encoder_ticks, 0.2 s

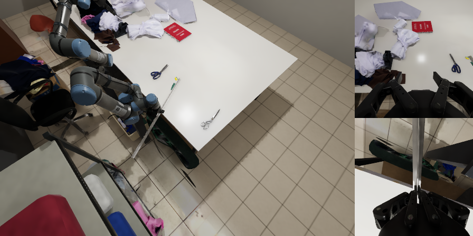R joints -113 -68 -162 -33 97 -227, 169 -483 29, 17 7 -98, -40 92 -1, 3. L joints -45 -54 -110 -85 70 40, 374 365 436, 48 0 -88, 1 -100 0, 88. Camera -187 -1091 1300, 31 32 -89, 74 -67 2
759,1279,205,1672,3155,-536,3,1538,1438,794,1084,2846,2506,88

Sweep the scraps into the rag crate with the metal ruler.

667,1297,211,1620,3164,-682,0,1538,1438,794,1084,2846,2506,88
